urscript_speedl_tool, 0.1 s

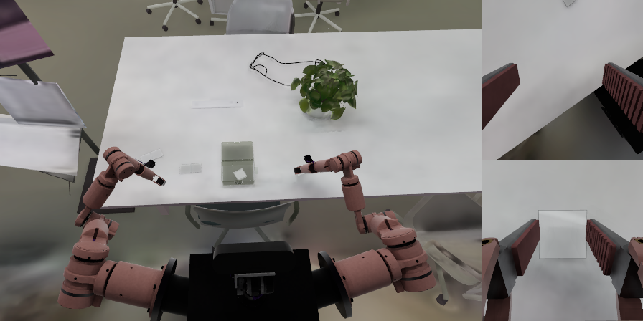R 292 1185 633, -16 89 42, 95 3 30, 46. L -358 1126 549, 18 96 20, 84 -4 -54, 77. Camera 1236, 1 87 50, 100 -1 0

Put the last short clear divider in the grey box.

speedl(in_tool([0.079, -0.234, -0.004, 0.16, -0.07, -0.13]), a=5) # right
rq_move(122) # right
speedl(in_tool([0.164, 0.023, 0.109, -0.33, 0.17, 1.08]), a=5) # left
rq_move(30) # left
